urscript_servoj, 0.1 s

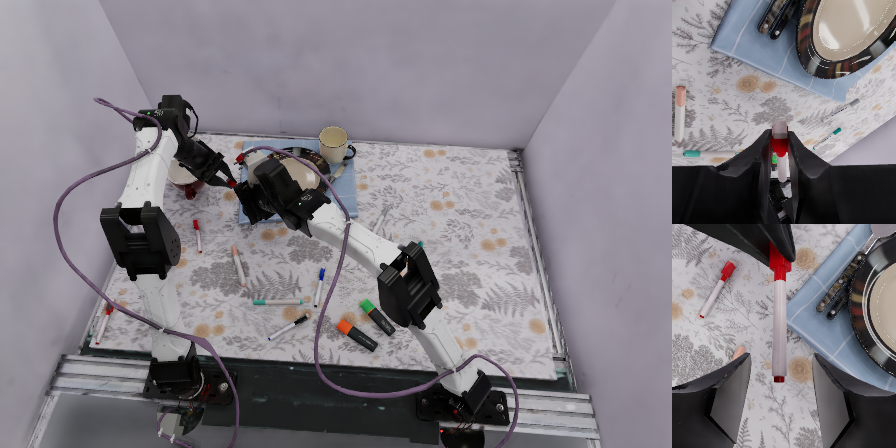R joints 51 135 124 -21 -2 6, 399 207 154, 51 68 -53, 75 -65 -10, 48. L joints 7 126 126 -77 20 -46, 454 277 166, 27 -30 -91, 71 -58 40, 12. Camera -132 -20 943, 53 2 -85, 7 -100 1
servoj([0.8911, 2.3537, 2.1668, -0.3656, -0.0290, 0.1126]) # right
rq_move(120) # right
servoj([0.1144, 2.1935, 2.2062, -1.3408, 0.3405, -0.7952]) # left
rq_move(221) # left

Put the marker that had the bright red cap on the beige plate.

servoj([0.8900, 2.3433, 2.1699, -0.3408, -0.0189, 0.1276]) # right
rq_move(118) # right
servoj([0.1158, 2.1979, 2.2072, -1.3457, 0.3382, -0.7931]) # left
rq_move(255) # left
